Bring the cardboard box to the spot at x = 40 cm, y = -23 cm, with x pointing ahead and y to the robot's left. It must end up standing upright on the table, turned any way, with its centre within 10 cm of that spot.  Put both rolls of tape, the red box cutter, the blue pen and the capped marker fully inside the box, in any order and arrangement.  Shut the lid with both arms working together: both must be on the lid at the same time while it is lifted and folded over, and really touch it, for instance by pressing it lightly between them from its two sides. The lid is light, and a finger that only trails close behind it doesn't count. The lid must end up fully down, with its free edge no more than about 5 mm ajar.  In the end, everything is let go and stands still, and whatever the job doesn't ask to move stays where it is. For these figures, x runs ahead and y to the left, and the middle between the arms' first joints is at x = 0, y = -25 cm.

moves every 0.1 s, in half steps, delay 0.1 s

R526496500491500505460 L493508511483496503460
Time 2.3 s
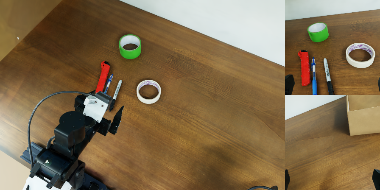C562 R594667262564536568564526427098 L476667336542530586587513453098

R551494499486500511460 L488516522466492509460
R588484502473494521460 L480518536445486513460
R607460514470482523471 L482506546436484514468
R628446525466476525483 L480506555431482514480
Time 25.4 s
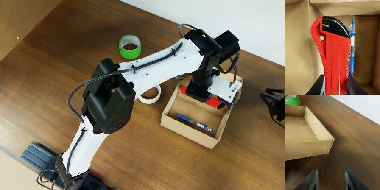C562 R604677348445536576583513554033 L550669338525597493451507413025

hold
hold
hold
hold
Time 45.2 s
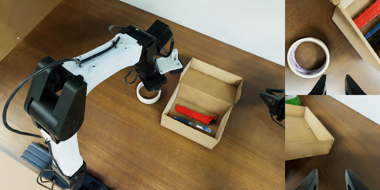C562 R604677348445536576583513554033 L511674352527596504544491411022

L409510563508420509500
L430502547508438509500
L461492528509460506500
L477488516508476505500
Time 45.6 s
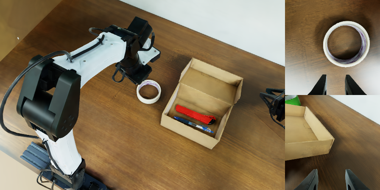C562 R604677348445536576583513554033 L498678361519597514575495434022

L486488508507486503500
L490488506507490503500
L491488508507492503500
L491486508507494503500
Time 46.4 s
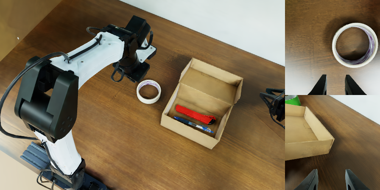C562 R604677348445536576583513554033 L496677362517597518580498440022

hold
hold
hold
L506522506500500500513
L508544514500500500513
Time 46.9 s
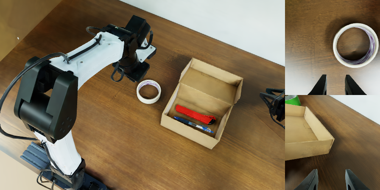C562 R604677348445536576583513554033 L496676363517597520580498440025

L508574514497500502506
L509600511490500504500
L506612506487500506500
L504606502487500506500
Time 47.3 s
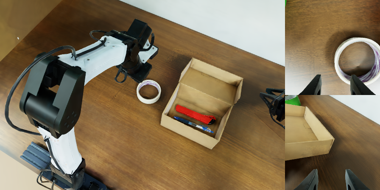C562 R604677348445536576583513554033 L499684367519595523580499440034

L503590501490500506500
L503580498491500505500
L500558493491500505500
L497542488490500504500
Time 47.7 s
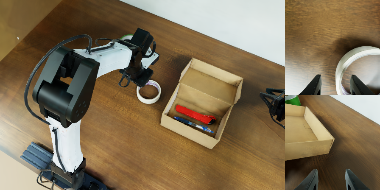C562 R604677348445536576583513554033 L500696369518596522580499440034

L497530488492500502500
L498528489492500502500
L497528488493500504500
L498528489493500504500
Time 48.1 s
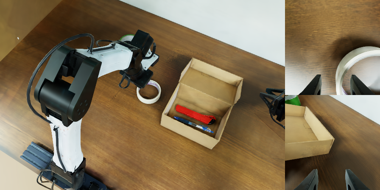C562 R604677348445536576583513554033 L500696369518596522580499440034

L498524489493500504500
L499516494
L501506497
hold
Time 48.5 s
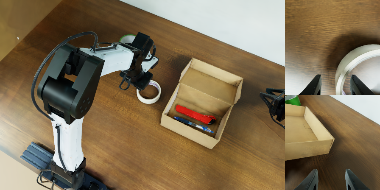C562 R604678348445536576583513554033 L499699368517597519581498441034

hold
hold
L500500500500500500467
L500500500500500500467
L500498500500500500489
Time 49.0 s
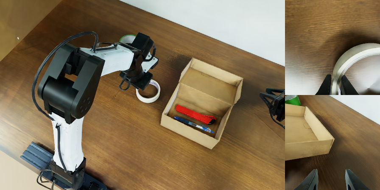C562 R604678348445536576583513554033 L499699368516597519581498441010

L500498500500500500492
L500498500500502500492
L500498500500502500492
L497474495
L493448488
L488400484
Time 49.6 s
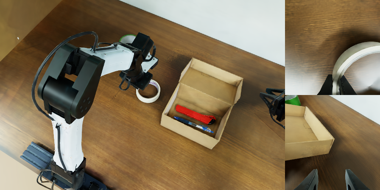C562 R604678348445536576583513554033 L499699367515597517581498441009

L490354487509502495492
L510316496519502489492
L525304494522504486492
L562340474519504489492
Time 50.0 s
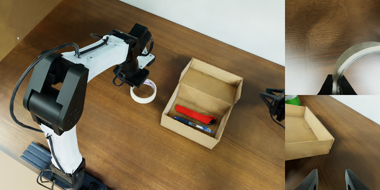C562 R604678348445536576583513554033 L495678359512598512580498441009

L598378454514504489492
L629428439511502491492
L637458437511498491492
L639484440507492493492
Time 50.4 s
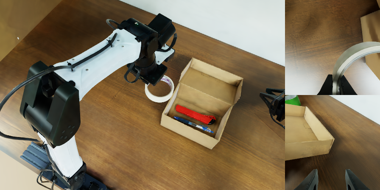C562 R604678348445536576583513554033 L511665351515598516576499435009

L638506441504490495492
L632512447502488496492
L627510450504488495492
L602500463506488494492
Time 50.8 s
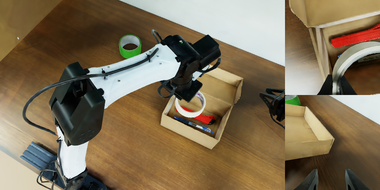C562 R604678348445536576583513554033 L536668338515598516575499434009

L576496475506490494492
L542490493504490495492
L524486504504492495492
L512484509504494495492
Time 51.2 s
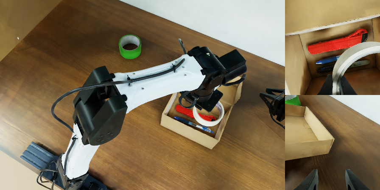C562 R604678348445536576583513554033 L544670334515597517577499436009

L511484507504496495492
L510486505504498495492
L510486505504498495492
L509490504
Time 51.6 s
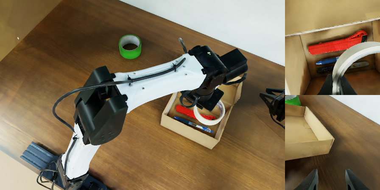C562 R604678348445536576583513554033 L545669334515597518578499437009

L507492503
L504496500
L504498500
L504498500
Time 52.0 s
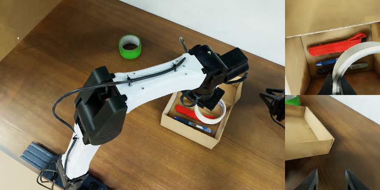C562 R604678348445536576583513554033 L545668335516597519578499438009

hold
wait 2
L500522500
L501546502
L492584498
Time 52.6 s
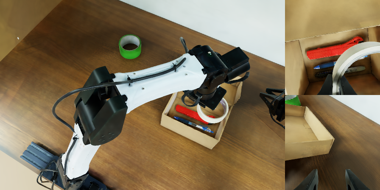C562 R604678348445536576583513554033 L548669336519596520578498438009

L480608494496502509492
L478618495495502510492
L477620493494504513492
L486596497494504513492
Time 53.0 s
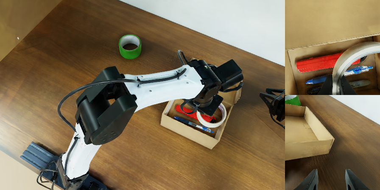C562 R604678348445536576583513554033 L549682336521595521578496438009

L497568499496504512492
L507542503498502508492
L515524505
L513510506
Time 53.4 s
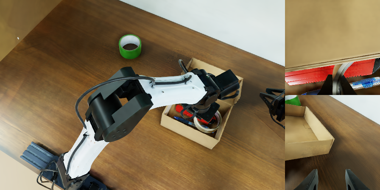C562 R604678348445536576583513554033 L550693336517597519578499437009

L506504501
L499504498
L499504498
L499504498
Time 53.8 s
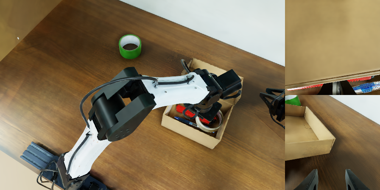C562 R604678348445536576583513554033 L551693337517597520578499437009

L499504498
L499504498
L496504498
L496504498
L496504498
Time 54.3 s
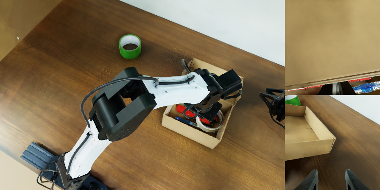C562 R604678348445536576583513554033 L551693337517597520578499437009

L496504498
L496504498
L496504498
L496504498498502501514
L497504499498500501512
L497504499498500501509
L497504499
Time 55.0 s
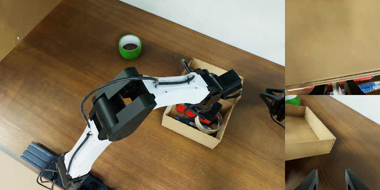C562 R604678348445536576583513554033 L551693337517597520577499437020

L499504498
L499502498
L496478498
L498450497
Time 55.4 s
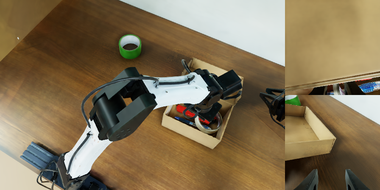C562 R604678348445536576583513554033 L551694337516597519577500437020

L503402498503500493500
L513356502506500487500
L490334518510494482500
L471324534514490477500
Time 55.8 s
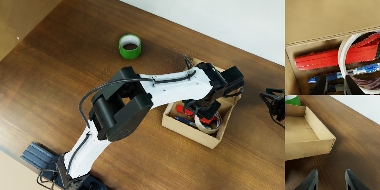C562 R604678348445536576583513554033 L547685335509598516577503436020

L431366559517484478500
L401412584516478481500
L376458597513476487500
L371484596512478493500
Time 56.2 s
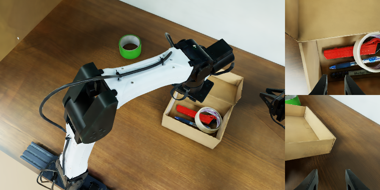C562 R604678348445536576583513554033 L537668344516596523583499444020

L382490598513482494500
L391486605513484494500
L406486614512486493500
L413488619512488493500
